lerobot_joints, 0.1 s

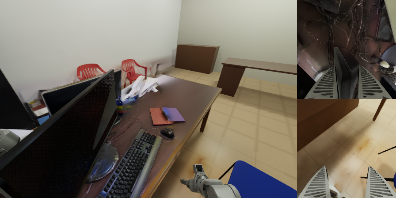R joints -67 -1 0 -102 0 -54 -1, 448 -245 -173, 52 -3 -85, -1 -100 3, 119. L joints -89 1 -127 -136 67 36 13, 338 495 175, 26 7 -96, 55 81 21, 66. Base. Camera 46 27 670, 86 0 -50, 0 -100 0
{"right_j1.pos": -66.8, "right_j2.pos": -1.0, "right_j3.pos": 0.2, "right_j4.pos": -101.8, "right_j5.pos": 0.0, "right_j6.pos": -53.6, "right_j7.pos": -0.7, "right_grip.pos": 99, "left_j1.pos": -89.1, "left_j2.pos": 1.5, "left_j3.pos": -127.0, "left_j4.pos": -135.6, "left_j5.pos": 67.3, "left_j6.pos": 35.9, "left_j7.pos": 12.7, "left_grip.pos": 55, "forward.pos": 0.0, "left.pos": 0.0, "turn_left.pos": 0.0}

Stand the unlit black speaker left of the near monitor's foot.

{"right_j1.pos": -66.8, "right_j2.pos": -1.0, "right_j3.pos": 0.2, "right_j4.pos": -101.8, "right_j5.pos": 0.0, "right_j6.pos": -53.6, "right_j7.pos": -0.7, "right_grip.pos": 99, "left_j1.pos": -87.9, "left_j2.pos": 1.9, "left_j3.pos": -128.9, "left_j4.pos": -135.6, "left_j5.pos": 66.4, "left_j6.pos": 35.2, "left_j7.pos": 11.1, "left_grip.pos": 49, "forward.pos": 0.0, "left.pos": 0.0, "turn_left.pos": 0.0}
